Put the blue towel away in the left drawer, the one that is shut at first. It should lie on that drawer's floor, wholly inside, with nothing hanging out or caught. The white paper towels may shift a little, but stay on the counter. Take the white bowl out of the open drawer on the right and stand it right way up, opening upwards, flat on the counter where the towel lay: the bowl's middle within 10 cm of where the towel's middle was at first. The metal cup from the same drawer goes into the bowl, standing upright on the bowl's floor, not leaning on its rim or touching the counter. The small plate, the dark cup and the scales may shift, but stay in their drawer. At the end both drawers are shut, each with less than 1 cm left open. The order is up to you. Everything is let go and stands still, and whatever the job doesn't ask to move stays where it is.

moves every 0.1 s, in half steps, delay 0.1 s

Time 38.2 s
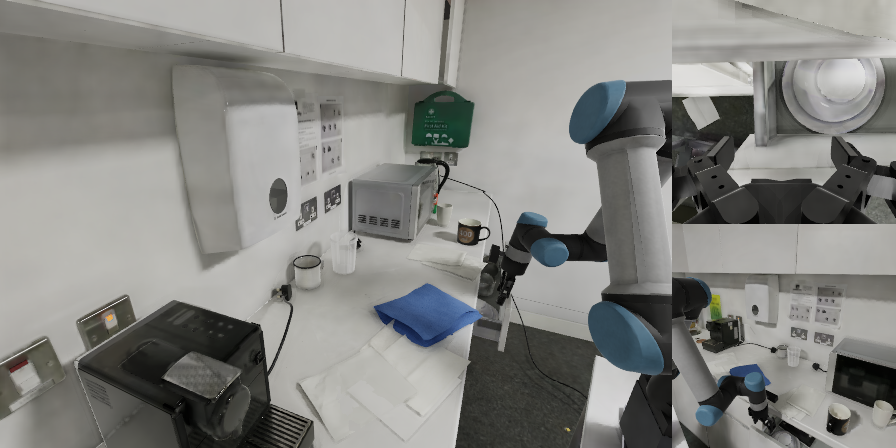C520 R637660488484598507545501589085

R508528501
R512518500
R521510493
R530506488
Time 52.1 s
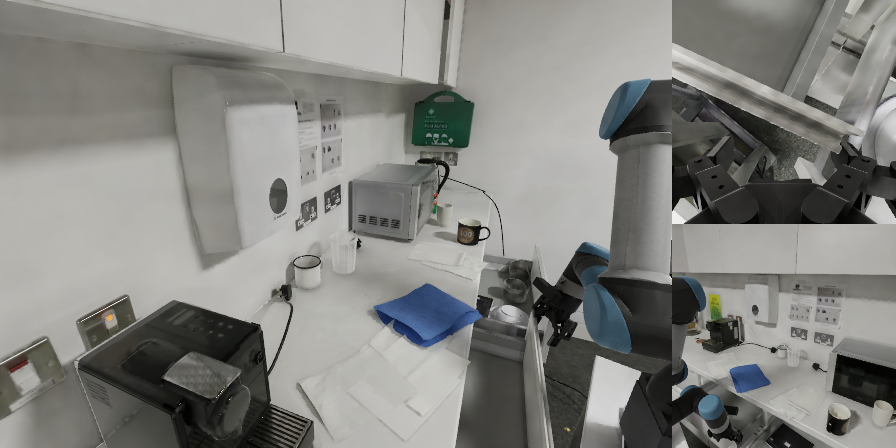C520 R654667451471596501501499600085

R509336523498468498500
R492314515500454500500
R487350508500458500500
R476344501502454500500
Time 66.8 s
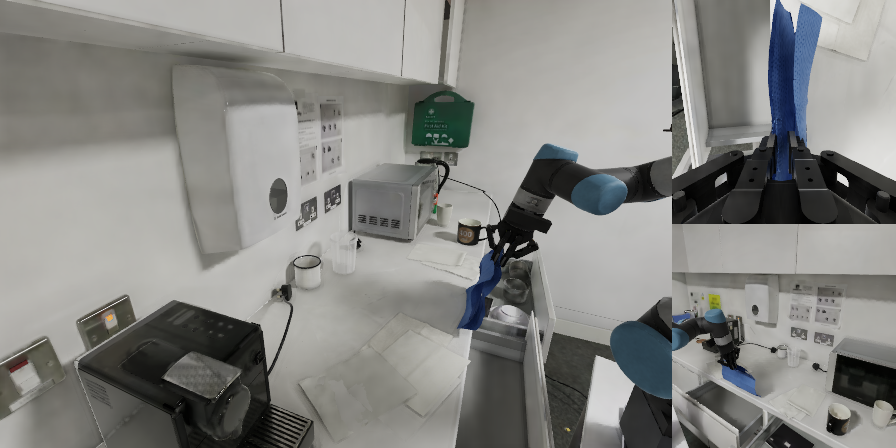C520 R606598439481598508412479543009

R528422455482500455491
R518444470488498470491
R510466483494498483491
R505482493497498492491
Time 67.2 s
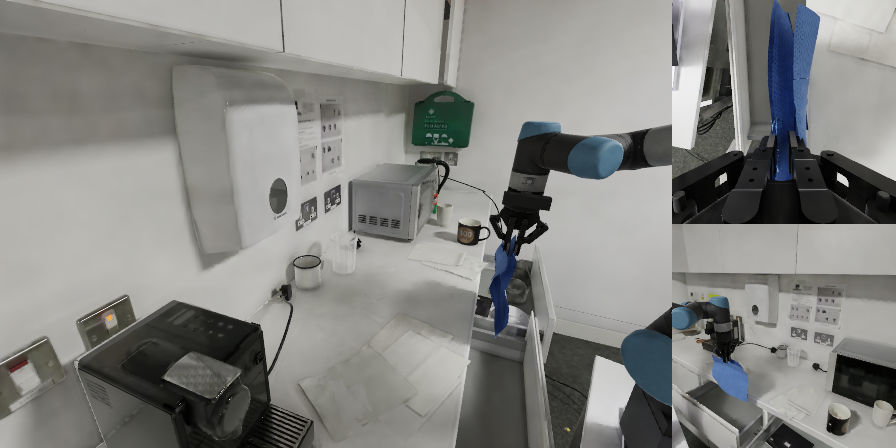C520 R609589434497600501410497544009

R500492498
R500496500
hold
hold
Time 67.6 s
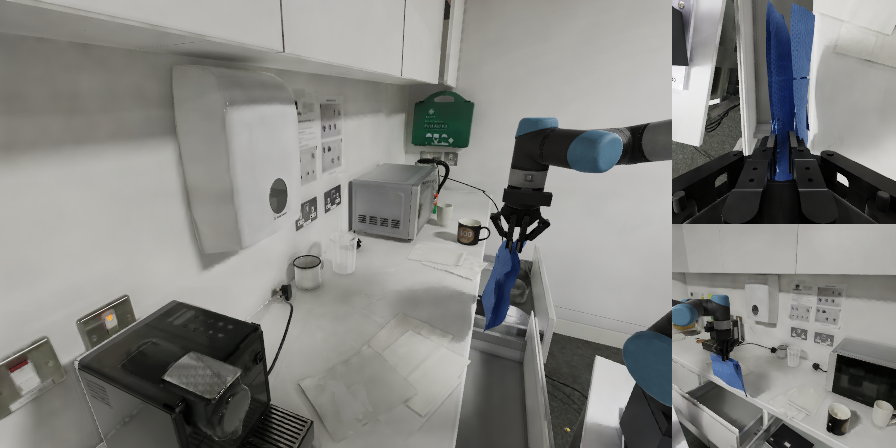C520 R610588433500600500410500543009

hold
hold
hold
hold
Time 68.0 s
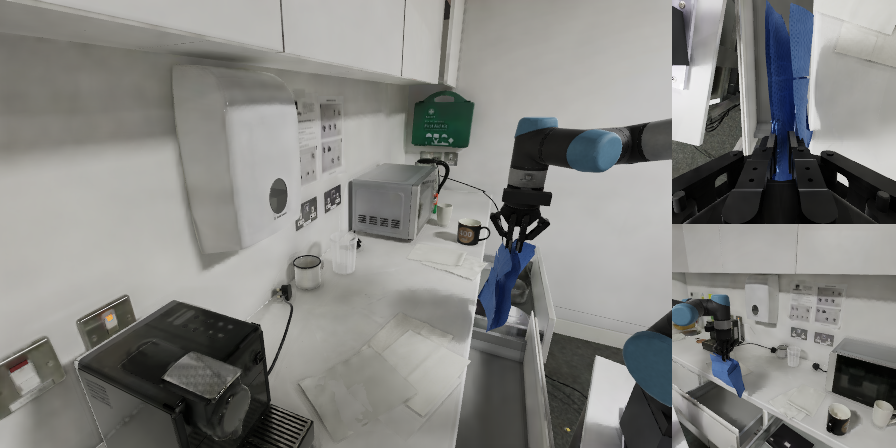C520 R610588433500600500410500543009

hold
hold
R498510502
R495536505
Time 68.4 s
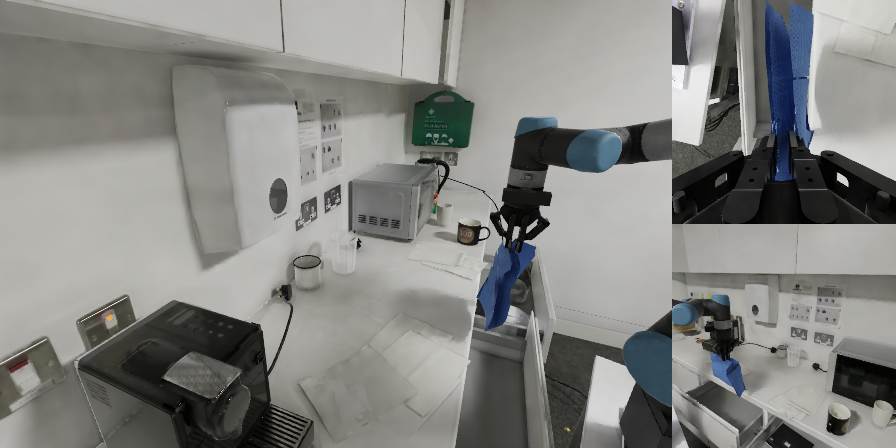C520 R609588434500600500410500543009

R491572511
R484614512
R483654508
R482684498
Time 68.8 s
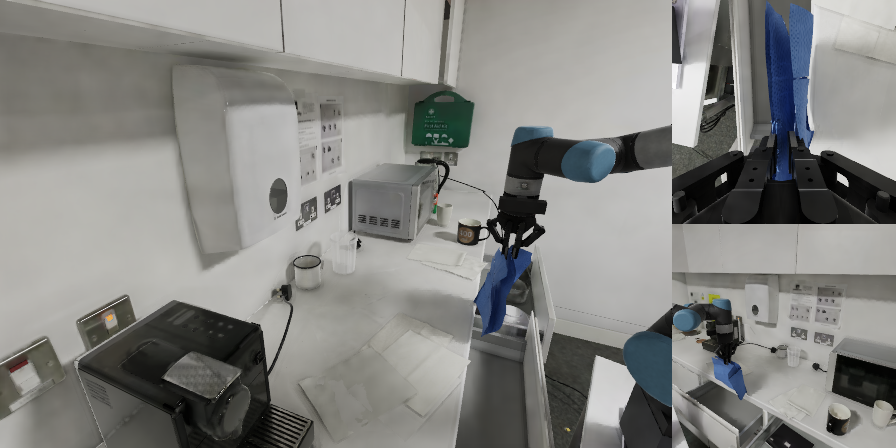C520 R608597435500600501410500543009

R486700484
R490704466
R496694453
R501674444
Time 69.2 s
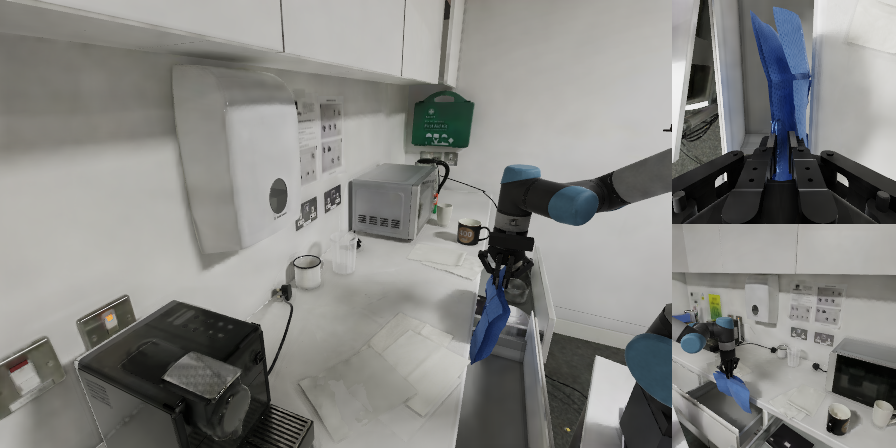C520 R606620434500600501410500543009

R505644442
R506606450
R507568465
R505540476
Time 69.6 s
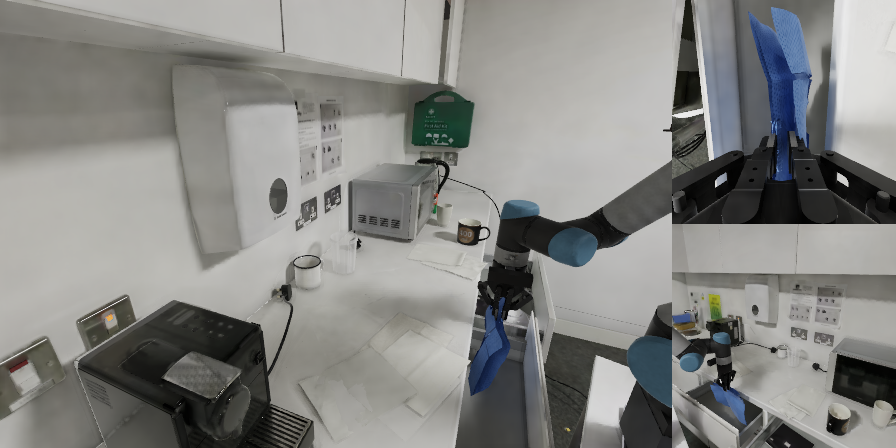C520 R607636428500600501410499543009

R504520484
R501510490
R501506492
R501504494
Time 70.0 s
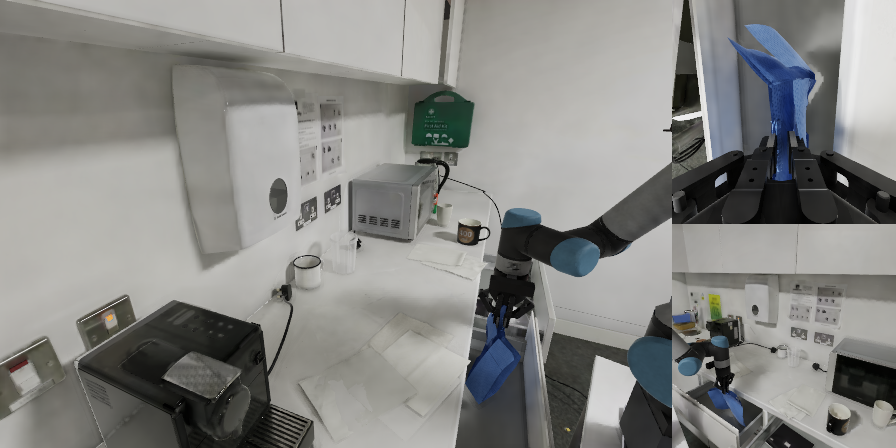C520 R607639427500600501410500543009

R501502496
hold
hold
hold
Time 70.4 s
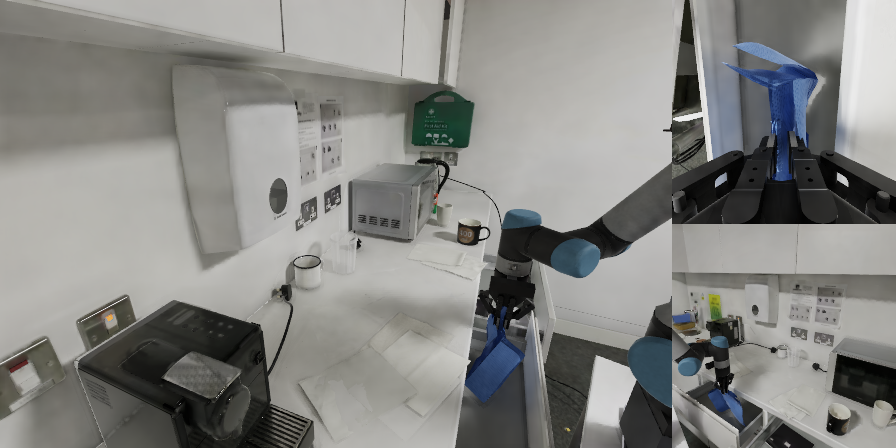C520 R607639427500600500410500543009

hold
R502512498
R504522499
R506534497
R508542497
R510546497502502502491
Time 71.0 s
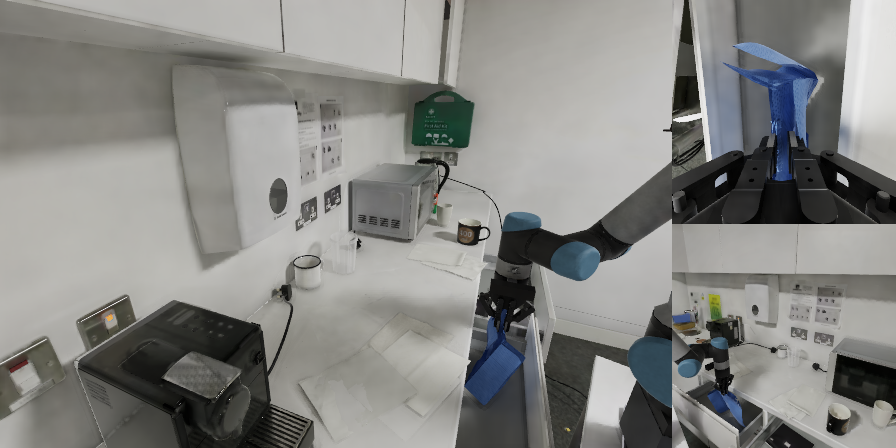C520 R607642426500600500410500543009

R508538499
R508540499501502504491
R508540499503500506491
R510542499503500506491
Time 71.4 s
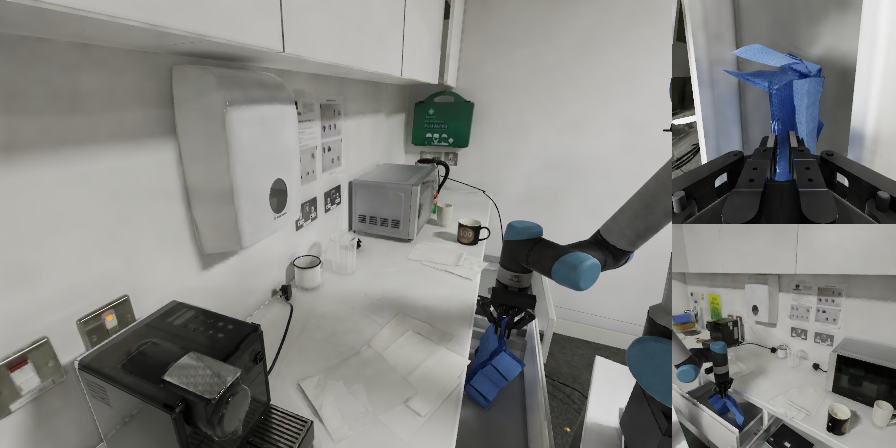C520 R608646425499600500410499543009

R508536499503500506491
R508538499503500506491
R508540499503500506491
R508544499503500506491
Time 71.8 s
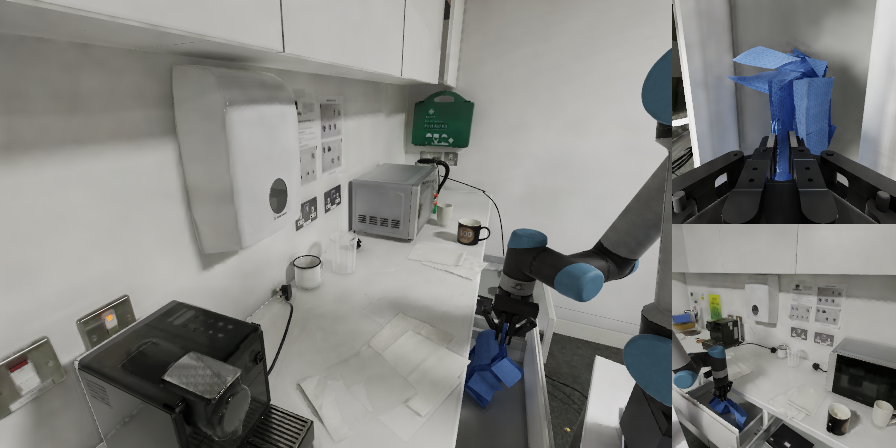C520 R609651425496600502410496543009

R508538499503500506491
R504540501505500509491
R502540502507500511491
R499542504506500513491
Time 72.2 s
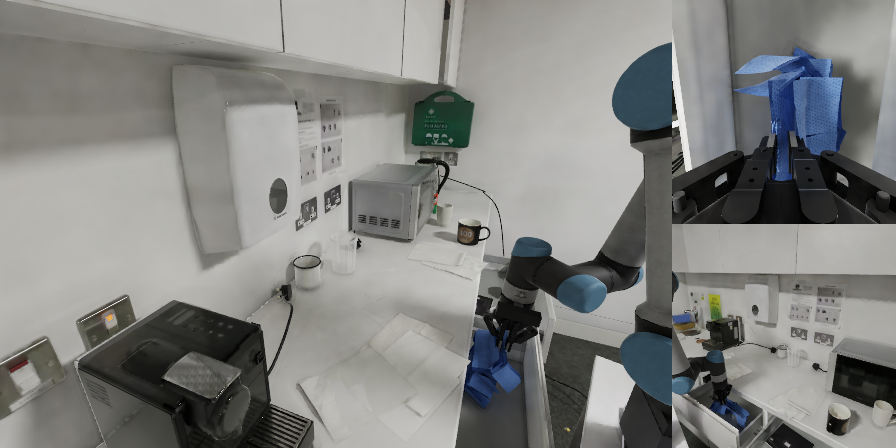C520 R610656425493600503410492543009

R497536506507500511491
R493536507506500513491
R489538509508502515491
R484540512510502519491
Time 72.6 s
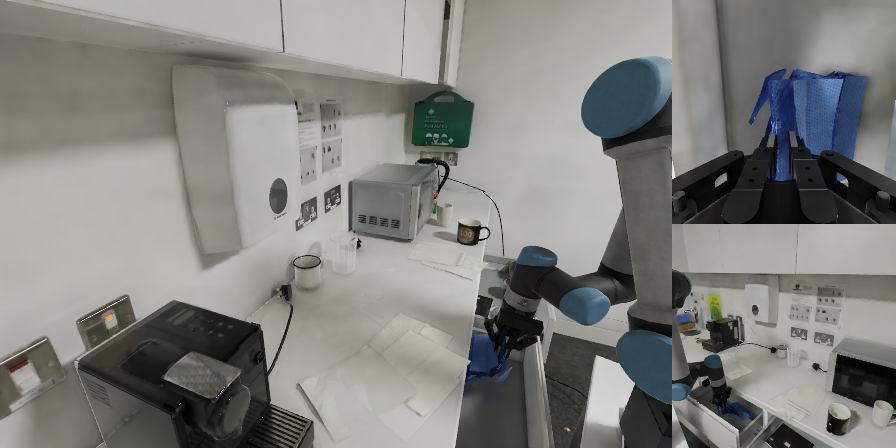C520 R609661425488599506410487543009

R487534510508502517491
R484534512510500517491
R482534512510500519491
R480536514510500519491
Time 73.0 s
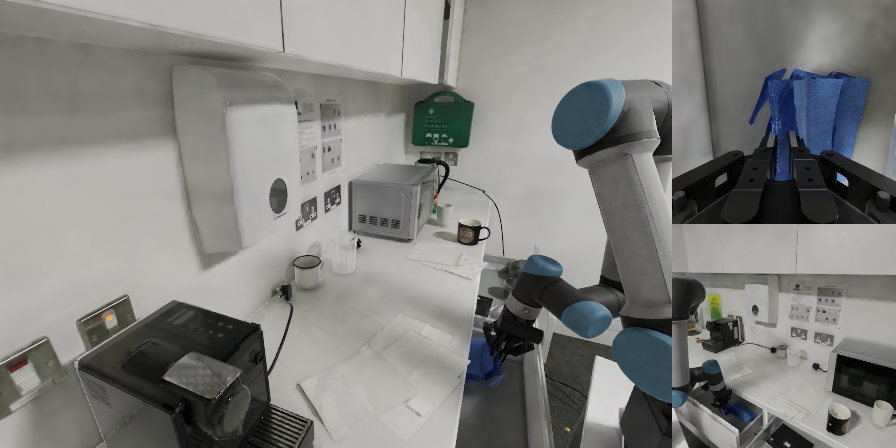C520 R607666426481598509412479542009

R482532512508500517491
R482532512508500517491
R482534512510500519491
R480538512510500519491
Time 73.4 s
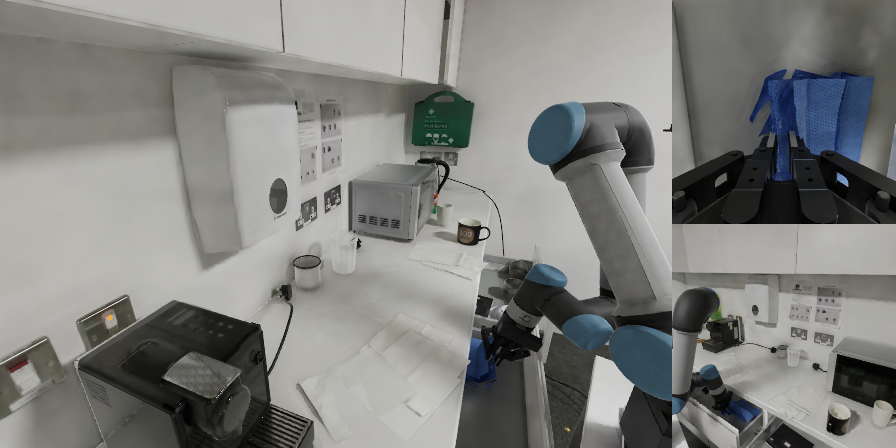C520 R605669427474596512414471541009

R483532510510500517491
R482534512510500517491
R482534514510500519491
R480538516512500520491
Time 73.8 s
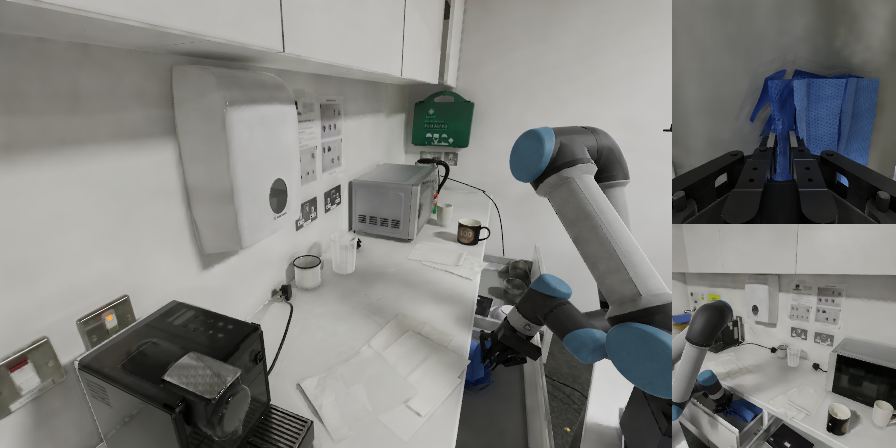C520 R602674428466593516416463540009

R482532514510500517491
R486524512506500513526
R493514509505502509526
R497508508503502504526
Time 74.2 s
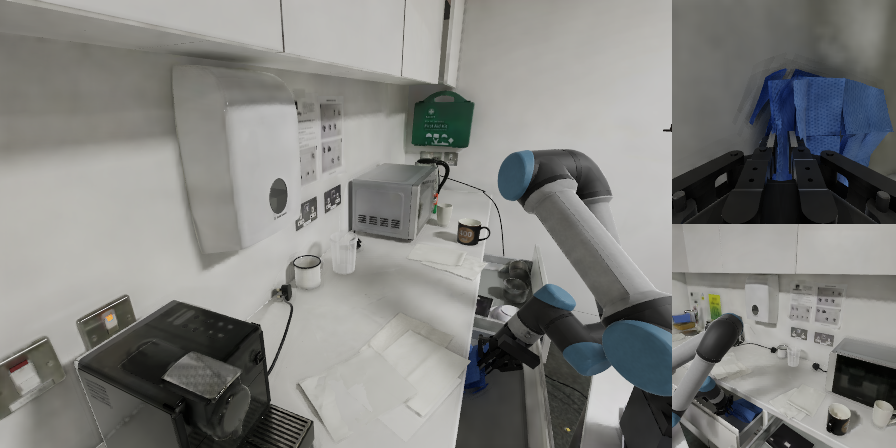C520 R600678429460590519419456539009

R499504508502502502526
R501502508502500500515
R501500506
R501500506
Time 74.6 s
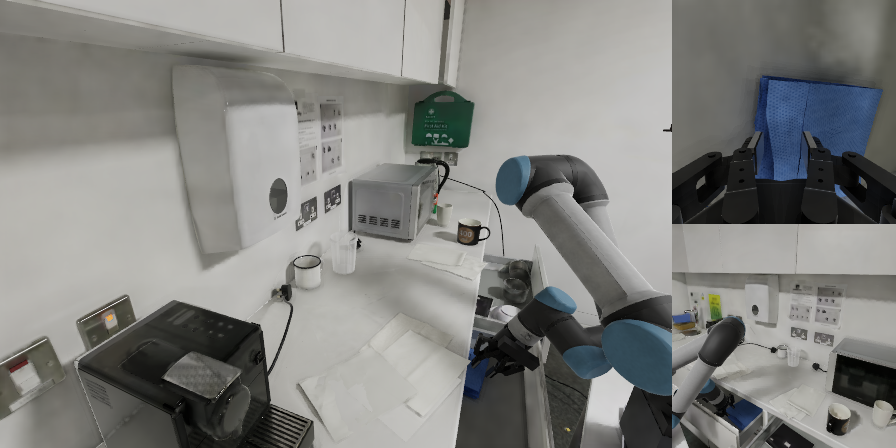C520 R600678429459589519420455539035

hold
hold
hold
hold
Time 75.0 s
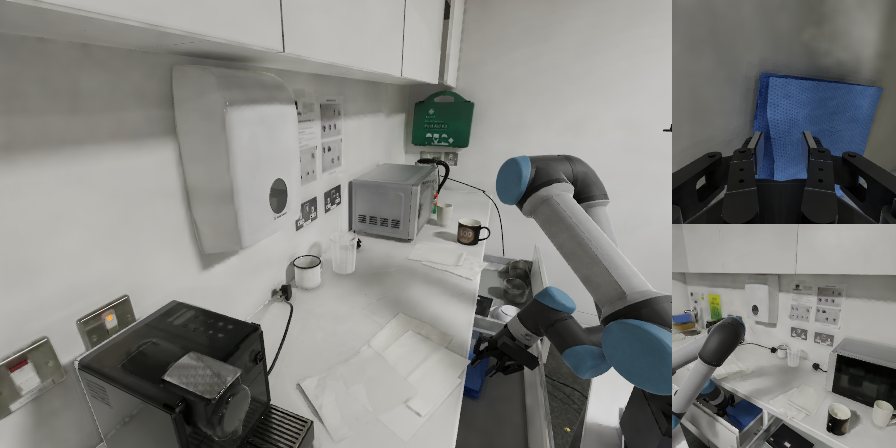C520 R600678430459589519419455539035

hold
hold
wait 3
R517460490495500491500
R537422481490500481500
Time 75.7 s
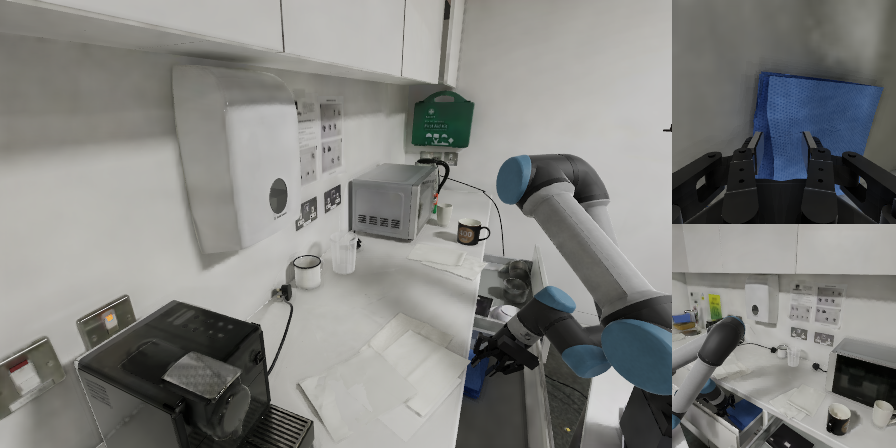C520 R600678430460589520419455538035

R555386477487500474500
R572364477486498470500
R582354488487494474500
R591352500489492478500
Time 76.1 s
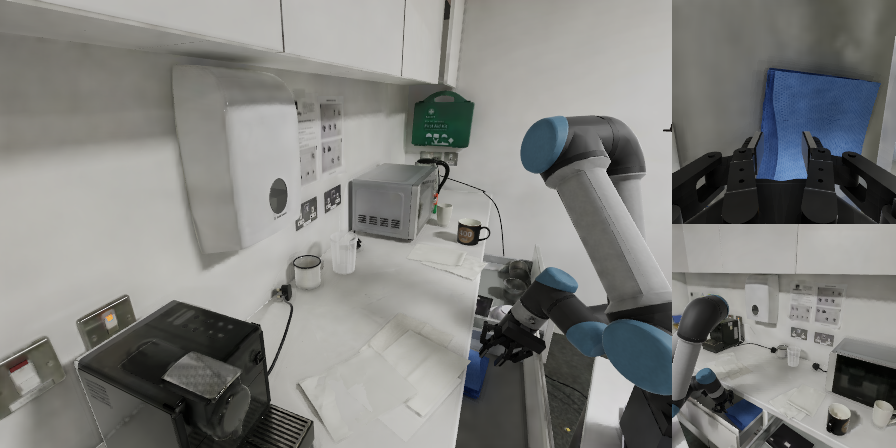C520 R606666429468593516416464540035

R601356513492488485465
R610362520495486491465
R621374530498482500465
R631384535501480506490
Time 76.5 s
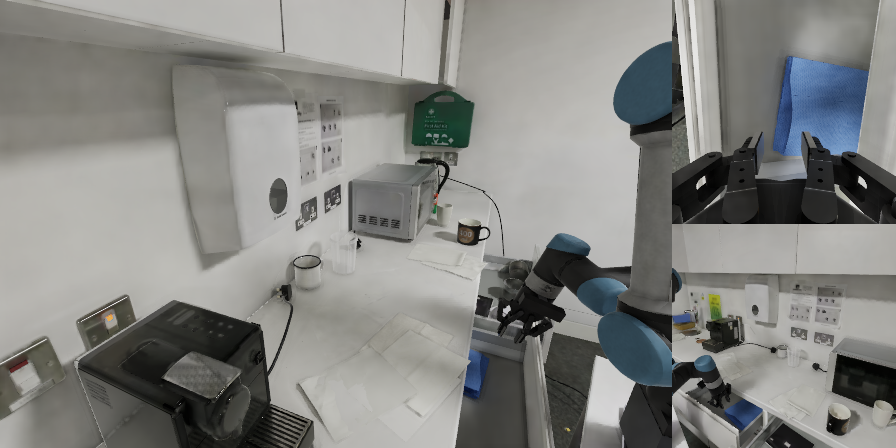C520 R619647431475596511411472537020

R636390542503478510480
R640394544504478515494
R606420536504484513500
R574446524503490508500
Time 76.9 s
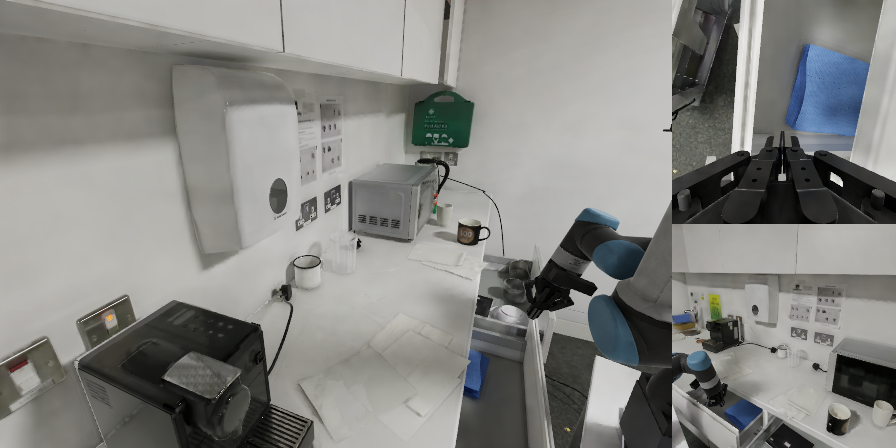C520 R633635436470595509409469529001

R541468513503494504500
R521484507
R509492505
R503496504
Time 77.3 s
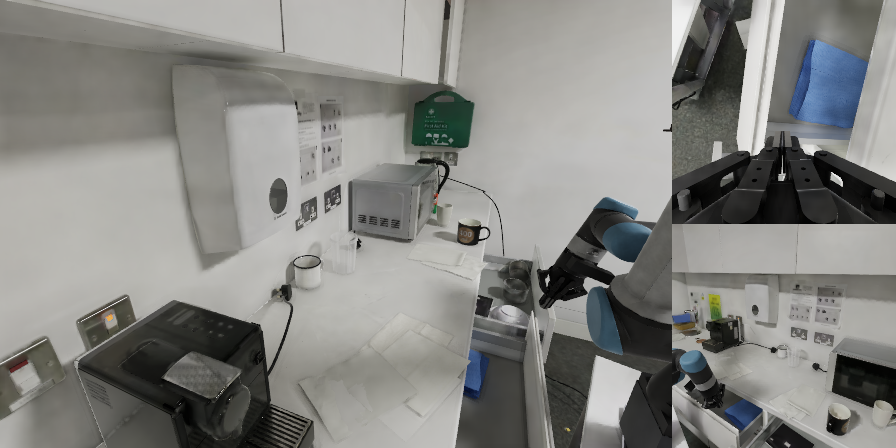C520 R640630437468594509409466526001

R501498504
hold
hold
hold
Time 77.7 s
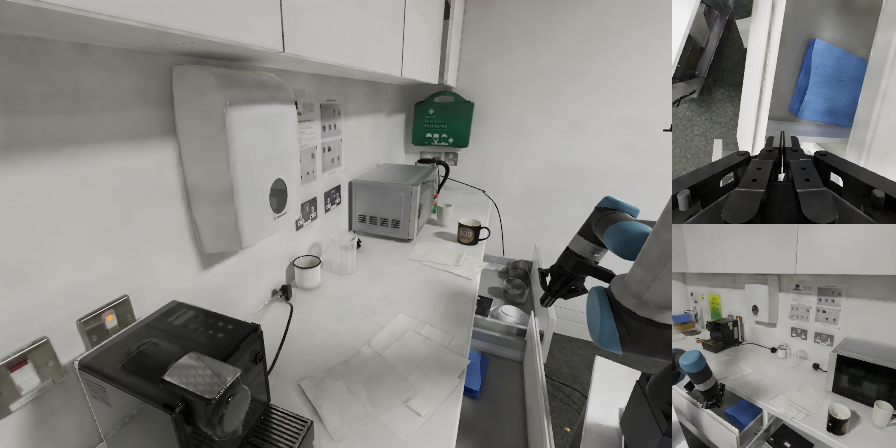C520 R641630438468594509409466525001

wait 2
R504512501
R510522501
R516532504
R522538505
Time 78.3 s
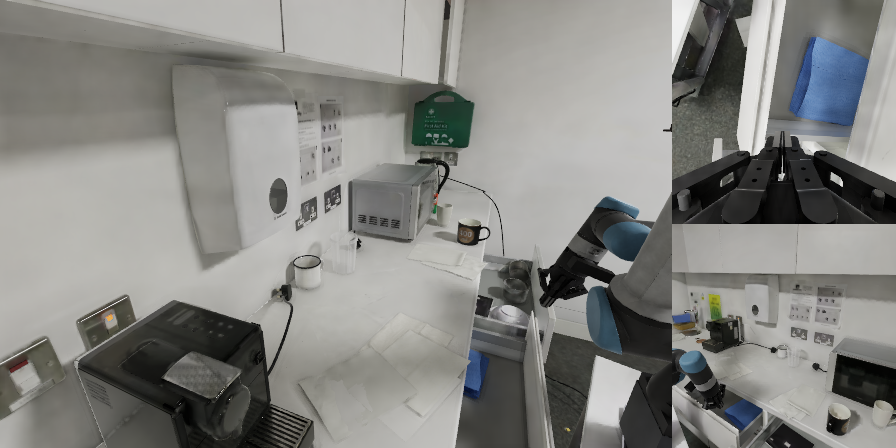C520 R641631439468594510409466525001

R524542503
R524544503
R524544503
R524544503
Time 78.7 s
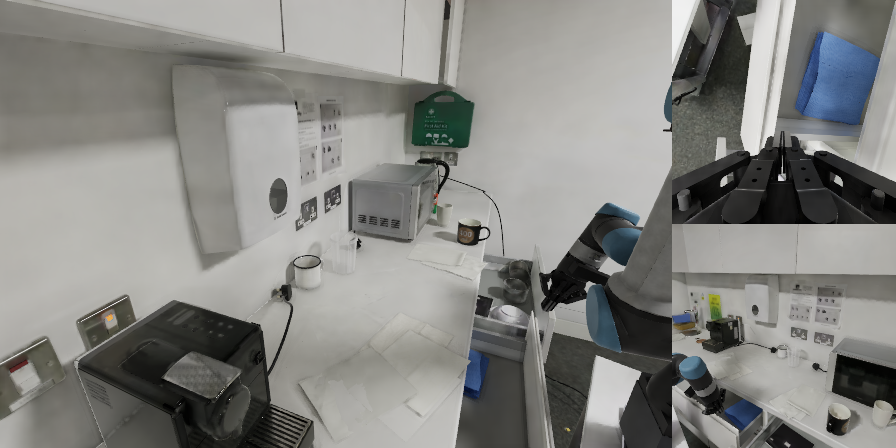C520 R644636440468594510409466525001

R524544503
R524546503
R522546503
R522546503
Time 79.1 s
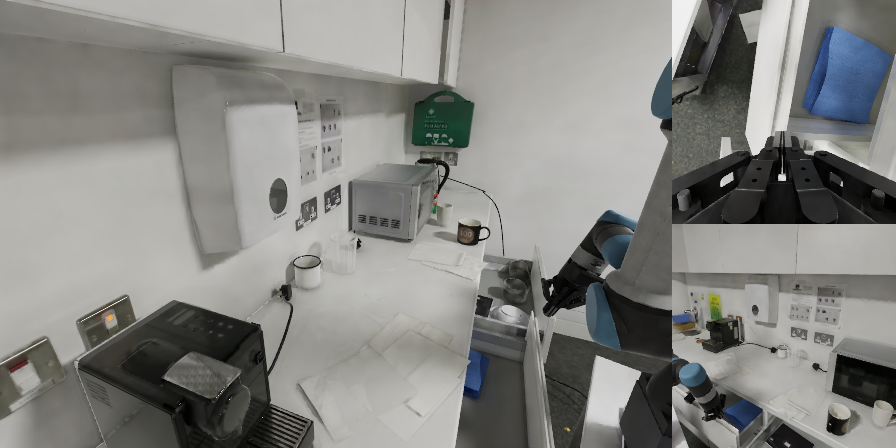C520 R647640441468594510409466525001

R522546501
R522546501
R522546501
R522544501
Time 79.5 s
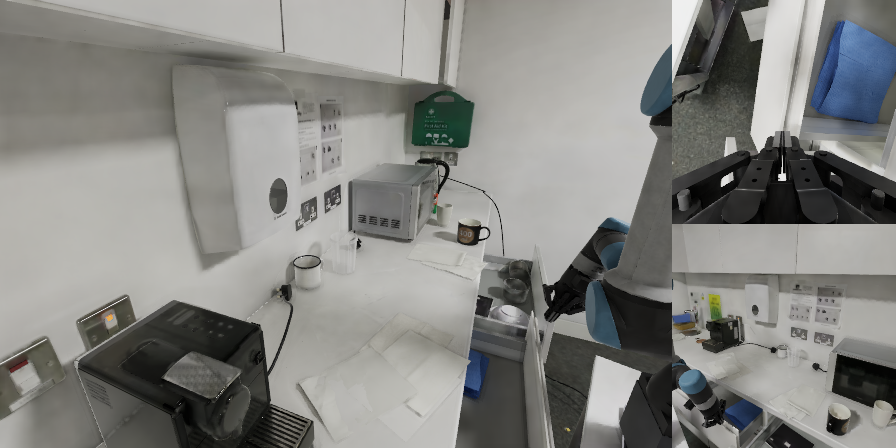C520 R650646442468594510409466525001

R516546500
R510548499
R506550499
R502552498
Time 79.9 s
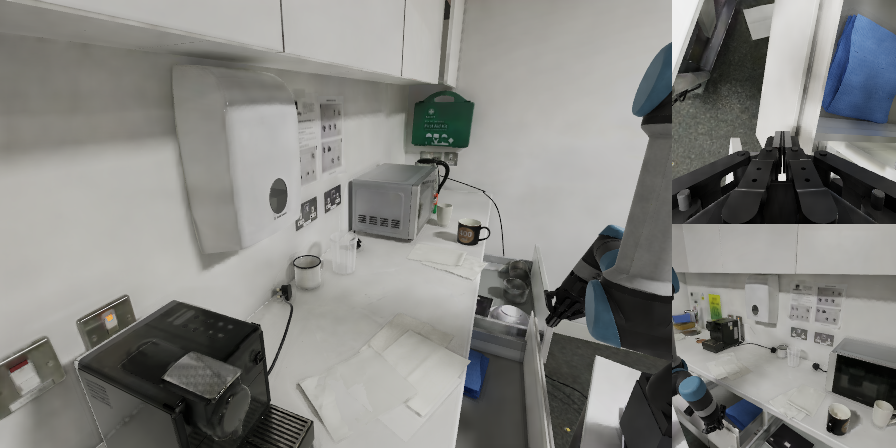C520 R652651443468594510409466525001

R501552496
R501552496
R501552496
R499544496
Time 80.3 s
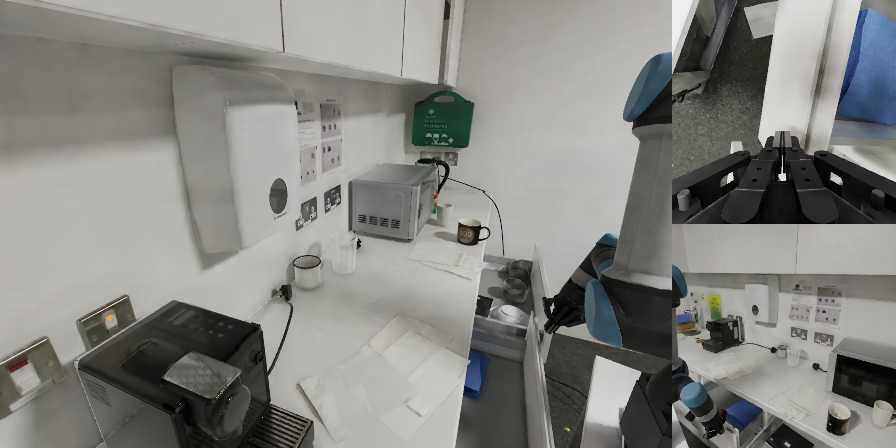C520 R652657443468594510409466525001

R492534499
R486522502
R482514502
R479508503
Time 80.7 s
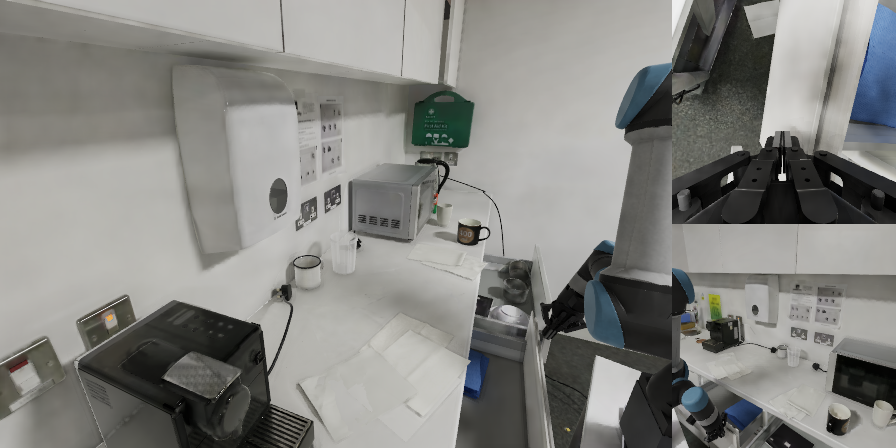C520 R651661443468594510409466525001

R475504507499500504499
R472502511501502506499
R466502514503502508499
R460502517503504510499
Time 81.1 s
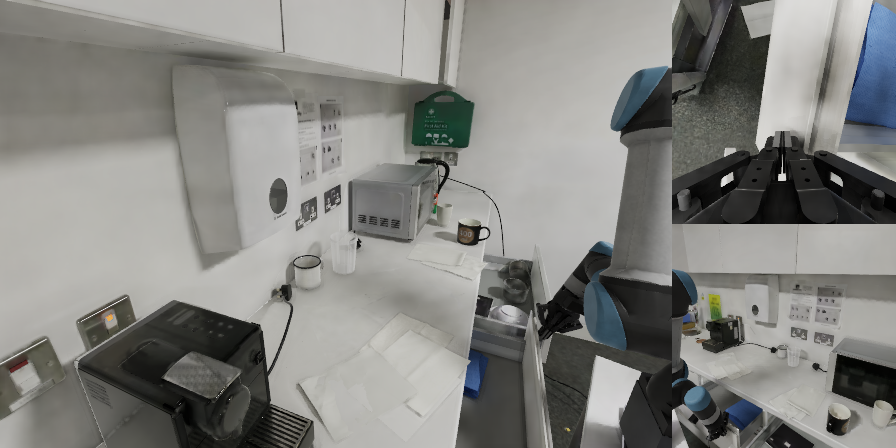C520 R649662444467594510410465526001

R455502518504504513499
R462500515504504513499
R461500517504504513499
R460500517504504513499
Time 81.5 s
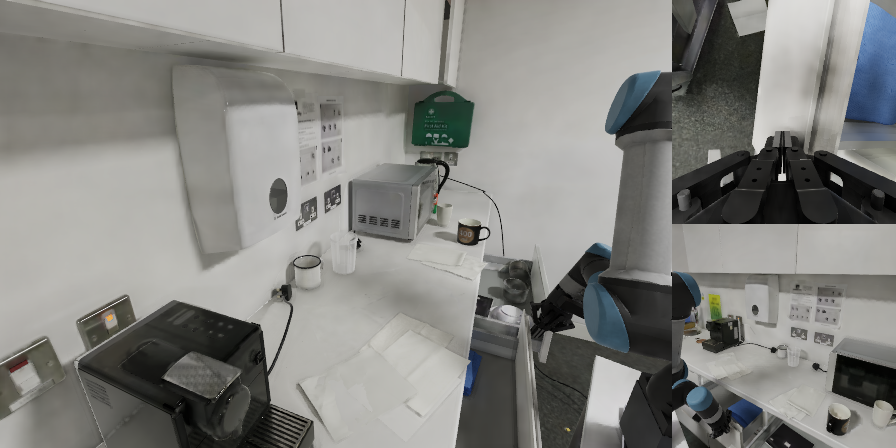C520 R644662447462592512412460527001

R457500519504506515499
R464500516504504513499
R461500517504504513499
R461500517504504513499
